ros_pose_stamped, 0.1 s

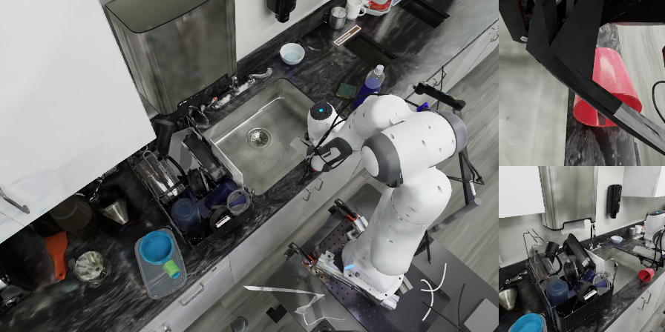R 378 -188 95, -3 -21 -98, -100 3 3, 88. Camera 46 510 1354, 34 -32 -89, -68 -73 0
pose: {position: {x: 0.3782, y: -0.1878, z: 0.0946}, orientation: {x: 0.694, y: -0.712, z: 0.063, w: 0.084}}
gripper: {position: 0.0882}

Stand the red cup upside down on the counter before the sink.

pose: {position: {x: 0.3836, y: -0.1907, z: 0.0946}, orientation: {x: 0.697, y: -0.717, z: 0.013, w: 0.014}}
